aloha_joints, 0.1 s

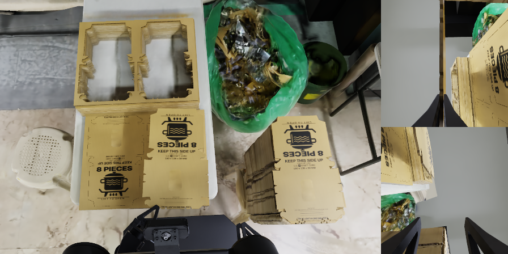R joints 60 -1 -18 -117 63 -26 -48, 107 -220 209, 91 41 5, 2 -16 99, 50. L joints -45 -6 -12 118 -95 16 23, 179 64 183, 80 -60 -3, -2 2 -100, 4. Camera 80 -48 1324, 32 -2 -95, -4 -100 0
[-0.783, -0.106, -0.205, 2.056, -1.662, 0.281, 0.400, 0.04, 1.042, -0.017, -0.320, -2.043, 1.108, -0.451, -0.838, 0.50]

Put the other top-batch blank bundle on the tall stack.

[-0.795, -0.052, -0.256, 2.085, -1.723, 0.278, 0.370, 0.00, 1.013, -0.054, -0.248, -2.074, 1.277, -0.444, -0.747, 0.50]
